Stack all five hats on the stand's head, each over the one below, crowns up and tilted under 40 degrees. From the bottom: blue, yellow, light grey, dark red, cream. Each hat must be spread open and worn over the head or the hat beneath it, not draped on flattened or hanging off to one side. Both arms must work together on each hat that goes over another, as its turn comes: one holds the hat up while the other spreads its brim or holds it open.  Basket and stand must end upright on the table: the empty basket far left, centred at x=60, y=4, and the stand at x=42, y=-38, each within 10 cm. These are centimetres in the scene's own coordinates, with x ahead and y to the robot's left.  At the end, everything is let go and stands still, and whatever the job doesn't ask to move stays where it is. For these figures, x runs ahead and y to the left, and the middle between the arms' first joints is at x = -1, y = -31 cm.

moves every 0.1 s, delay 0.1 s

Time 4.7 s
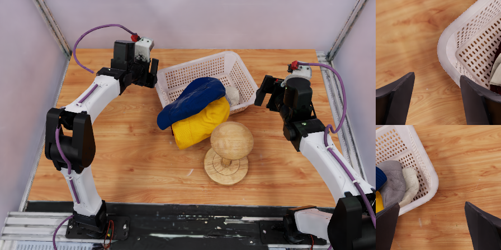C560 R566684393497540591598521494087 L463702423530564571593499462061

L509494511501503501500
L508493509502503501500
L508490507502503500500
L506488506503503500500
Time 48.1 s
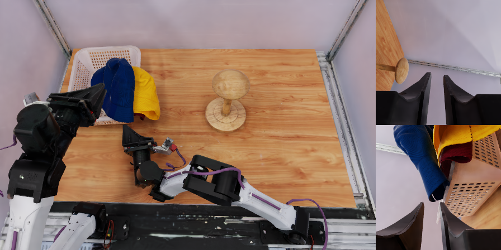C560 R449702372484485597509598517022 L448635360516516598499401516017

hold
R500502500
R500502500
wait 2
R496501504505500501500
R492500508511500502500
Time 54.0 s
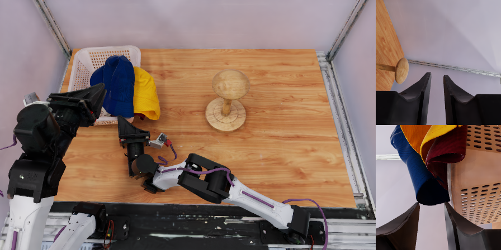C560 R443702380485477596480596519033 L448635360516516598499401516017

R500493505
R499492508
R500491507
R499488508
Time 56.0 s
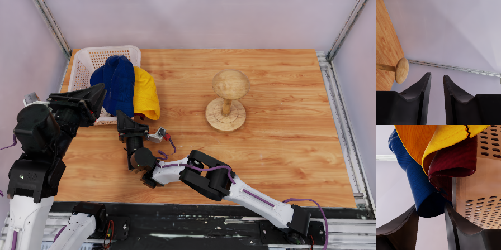C560 R442700384484477596480596519033 L448635360516516598499401516017

R500498499
R500498499
R500498499
R500498499
R500498499
R500498499
R500498499
R500498500
R500498501
R499498502
R499498503
R499498503500500500467
R500499503500500500467
R500501503500500499478
R500514504497501495500
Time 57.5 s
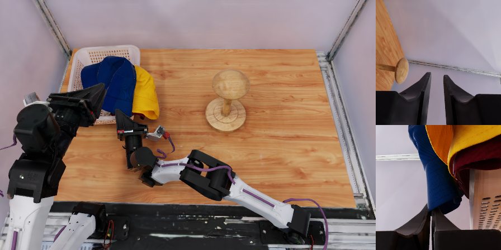C560 R442695384484474595475594522003 L448635360516516598499401516017

R500517504497501494500
R500516504497501494500
R500515504497501495500
R500515503497501495498
R500515503497501495498
R500514503497501495498
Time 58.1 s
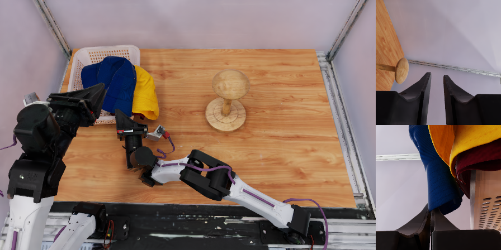C560 R442696384484474595475594522003 L448635360516516598499401516017

R500514503497501495498
R501513503498501496498
R501513503498501496498
R501512503498502497498
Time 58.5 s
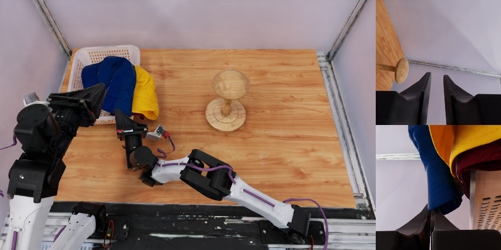C560 R441696384483475595477595521003 L448635360516516598499401516017

R501513503498502497498
R501512503498502497498
R501512503498501497498
R501512502498501497498
R501512502498501497498
R501512503498502497498
R501512503499502497498
R501512503499502497498
R502501502497502496498
R503489501495502495498
R507478499493502493498
R510466496492502495498
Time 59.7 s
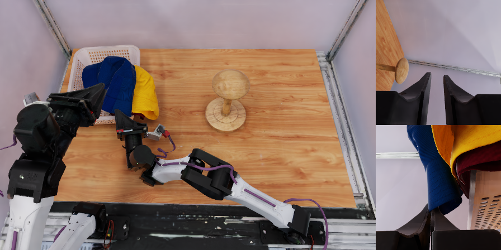C560 R441696384481478596482597518003 L448635360516516598499401516017

R520453492492502499498
R527442487493502502498
R536432483493502505498
R528437486497502508498
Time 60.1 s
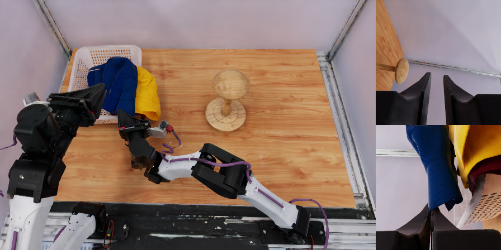C560 R445693383478493597496600506003 L448635360516516598499401516017

R530434485497502510498
R535433483498501511498
R544432478497499511498
R535434483500500512498
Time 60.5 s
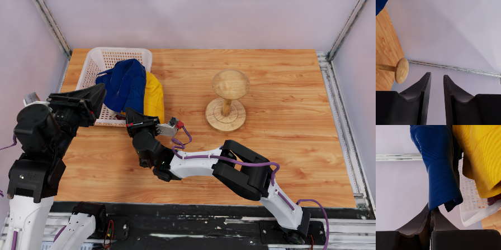C560 R457685378478504597502600496003 L448635360516516598499401516017

R533434485502499514498
R531439487503498515498
R536444485502497514498
R541438486503498514498
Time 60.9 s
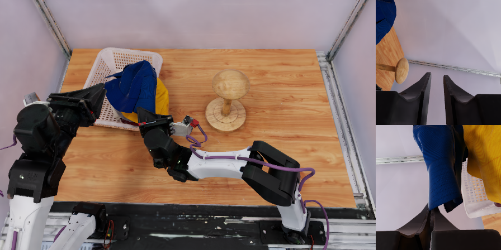C560 R467678374475509596501600491002 L448635360516516598499401516017

R543433488503498515498
R542434487503497516498
R540437486503496515498
R538438485503496515498
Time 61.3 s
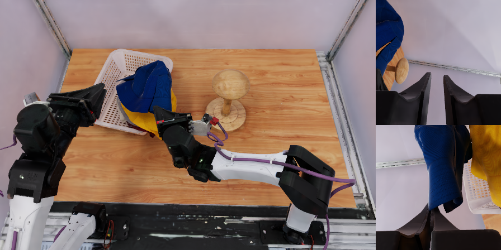C560 R479671371475513596500599487002 L448635360516516598499401516017

R535440485504495515498
R524446488505496515498
R520450490505496514498
R515453491505496514498
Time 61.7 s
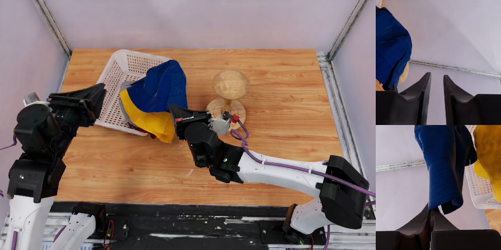C560 R491665368472515595498599484002 L448635360516516598499401516017

R515454491505496513498
R516453492506498513498
R514453494507499513498
R511456495507499513498
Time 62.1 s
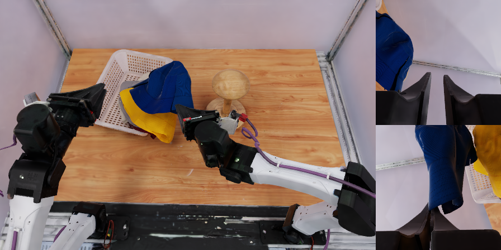C560 R496662366469517594497598481002 L448635360516516598499401516017

R509457496507499513498
R509457497507499513498
R510456497507499512498
R509457497507499512498
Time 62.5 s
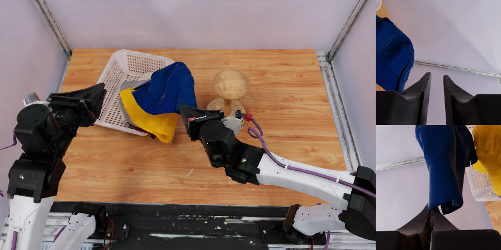C560 R498661365468518593497598480002 L448635360516516598499401516017

R507458497508500512498
R504459498508500512498
R502460498509500512498
R502460499509500512498
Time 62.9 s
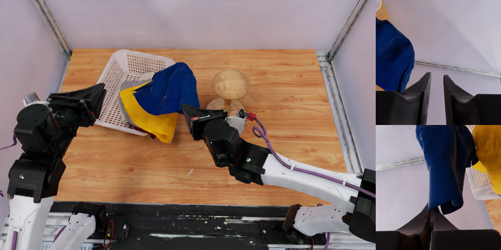C560 R499660365467519593497598479002 L448635360516516598499401516017

R502460499509501512498
R502459499509501512499
R502460500509501512499
R501462500508501512498
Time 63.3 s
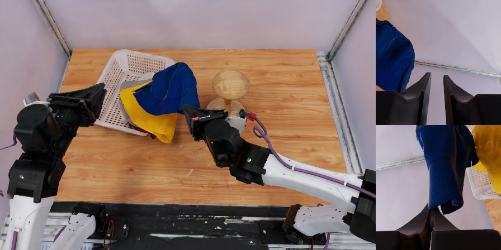C560 R500659364467518593497598479002 L448635360516516598499401516017

R499465500508500512498
R497469501507500511498
R496471501506500511498
R497475500505500510498
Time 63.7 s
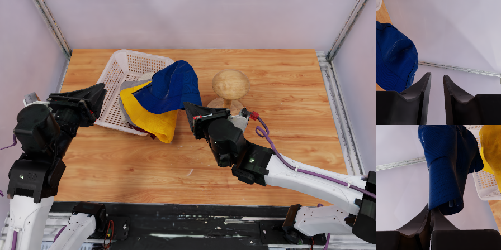C560 R501656364468515593495598482002 L448635360516516598499401516017

R497479500504499508498
R497483500503499507498
R497487499502499505498
R497493499501499503498
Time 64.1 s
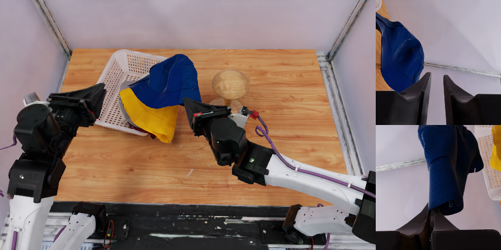C560 R500651365467509594488598486002 L448635360516516598499401516017

R498498499
R499502499
R499504500
R499504499
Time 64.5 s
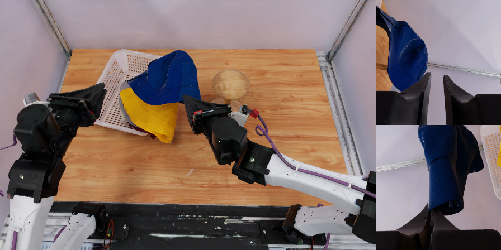C560 R500649365467508594486598487002 L448635360516516598499401516017

R499504499
R499504499
R499504500
R499504500
R499503499
R499503499
R499503500 L512507496502496500506
R500503500 L522514492503493499506
R500503500 L529519490504490498505
R500502500 L511513496504486497500
L494507503504480497500
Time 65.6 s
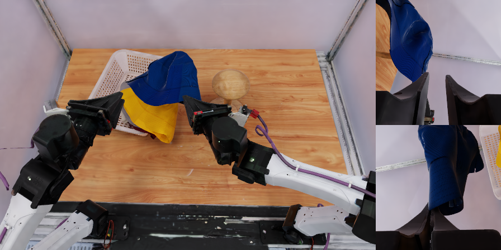C560 R500650365467509594487598486002 L462641355522515597501401515023

L489503505505480496500
L497505500504484496500
L502507499503488497500
L499506500502488498500
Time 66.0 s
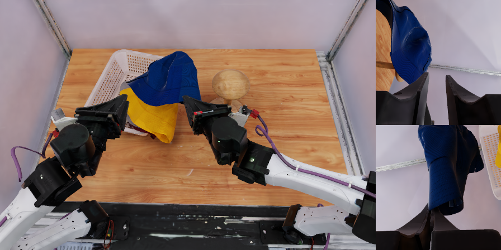C560 R500650365467509594487598486002 L462642356510510599497401511023

L498507501501489498500
L501509501500491499500
L503512500500493500500
L504512500500494501500
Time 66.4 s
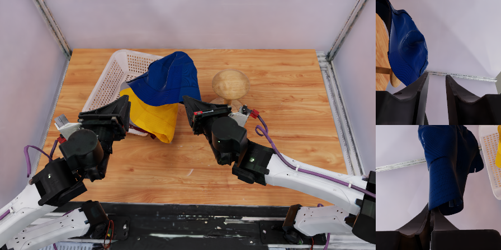C560 R500650365467509594487598486002 L463642356503508600493401508023

L504512500500495501500
L502509500499496501500
L500508501499497501500
L500508500
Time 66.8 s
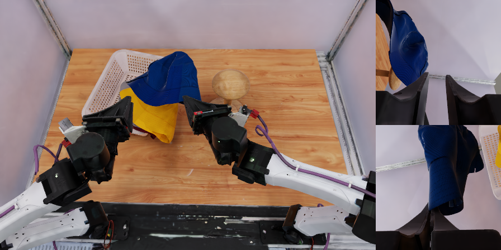C560 R500650365467509594487598486002 L463643356499507600492400506023

L501508500
L501509500
L502509500498500502500
L502507500
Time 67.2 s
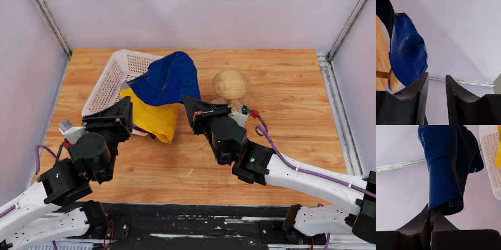C560 R500650365467509594487598486002 L463643356498507600492401506023

L501505500
L501505500
L500504500
L500503500
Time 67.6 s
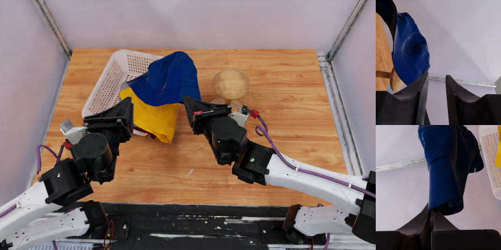C560 R500650365467509594487598486002 L464644356498507600493401507023

hold
hold
hold
hold
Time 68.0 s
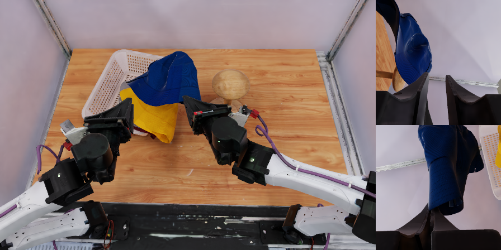C560 R500650365467509594487598486002 L464645356498508600494401508023

L513507499502498500500
L523513498503496500500
L530516498504494499500
L519507500504493498500
L509498502506491495500
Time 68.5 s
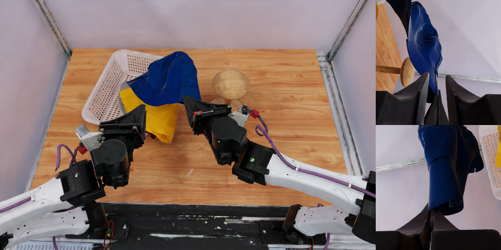C560 R500650365467509594487598486002 L474653355499508600499400508023

L503493501506491494500
L505494499506493494500
L506496499505494495500
L506499500503495497500
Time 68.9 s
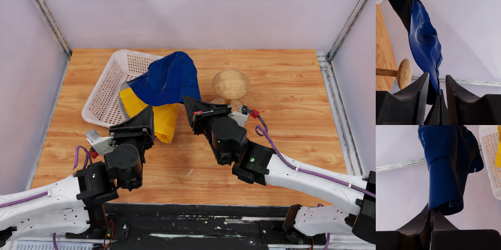C560 R500650365467509594487598486002 L477653355493504600495400504023

L504498499503495498500
L503496499503496497500
L504498498503496498500
L504498499502496498500
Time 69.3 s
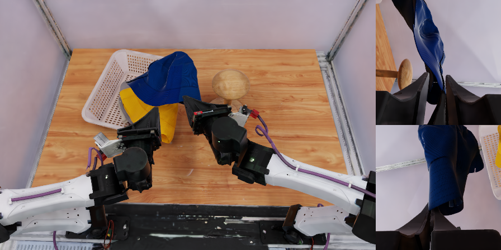C560 R500650365467509594487598486002 L479655355491503600495400502023

L502497499502497498500
L500496499
L497495499
L498495499
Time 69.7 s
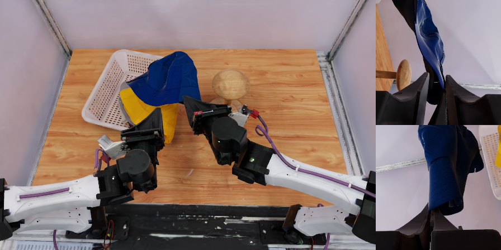C560 R500650365467509594487598486002 L480655355488501599493400500023

L499497499
L499498499
L499498499
hold
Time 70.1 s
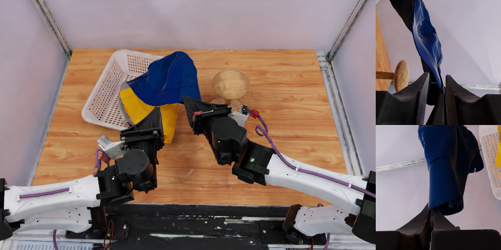C560 R500650365467509594487598486002 L480655355488501599493400500023

hold
hold
L503504504502501492500
L507508508504503485500
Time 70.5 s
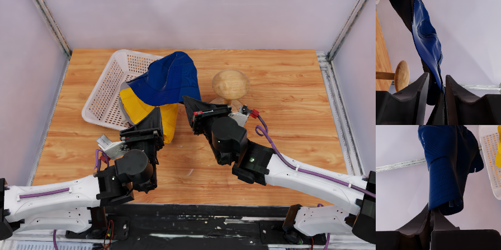C560 R500650365467509594487598486002 L480655355488501599493400500023

L509511513505503480500
L510508516506504477500
L508501519505504479500
L506497518504504483500
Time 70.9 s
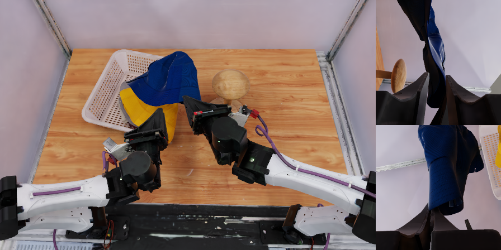C560 R500650365467509594487598486002 L482660358488500599482402497023

L503491516504504485500
L503492514503504490500
L504494513502504493500
L504494512502503494500
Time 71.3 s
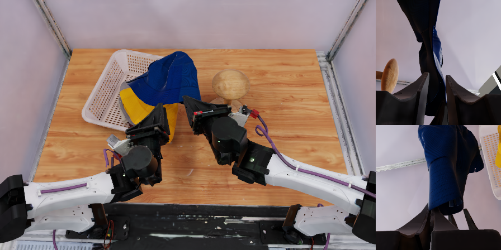C560 R500650365467509594487598486002 L482660363489498599472404495023

L504494513501503495500
L504494512501503496500
L503492510501503496500
L504491507501502496500
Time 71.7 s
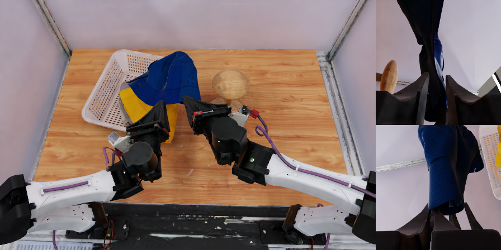C560 R500650365467509594487598486002 L482660365490498599471404495023

L504491505501502496500
L504491505501502496500
L503490504501502496500
L503490504501502496500
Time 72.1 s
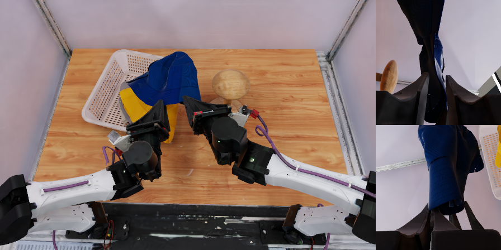C560 R500650365467509594487598486002 L482661365490499600471404496023

L503490504501501497500
L502492503501501497500
L501496502
hold
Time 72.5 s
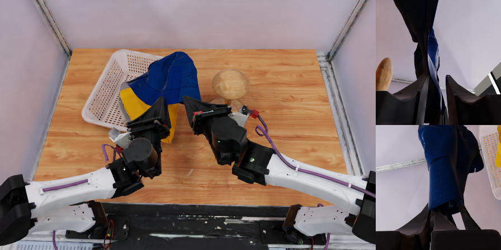C560 R500650365467509594487598486002 L483658366492498600468405495023

hold
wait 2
L500501501
L500502503
L500502503500499500477
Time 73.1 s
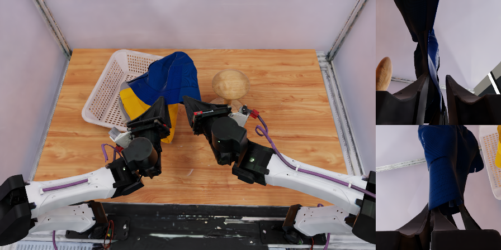C560 R500650365467509594487598486002 L483658367492498600468405496023

L500501502501499500477
L500499500501500499485
R500503500 L498498500501499500495
R500503500 L498499500501499500495
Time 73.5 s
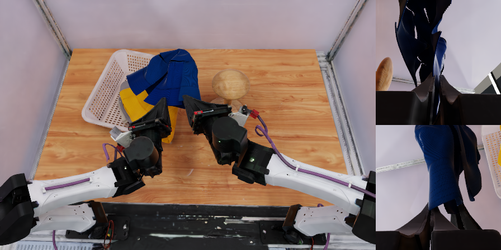C560 R500649365467508594485598486002 L483659367492498600468405496006

R500503500 L498499500501499500495
R500503500 L498499500
R499503500
R499502500 L497492502497499501495
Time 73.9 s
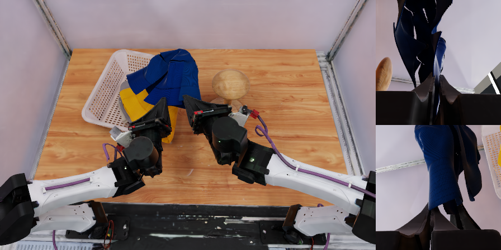C560 R500649365467508594485598486002 L483658367492498600468405495006

R499502499 L496485504494499502495
R499502500 L495476507491499504495
R499502499 L493470508490500503495
R496503497 L491469509489499502495
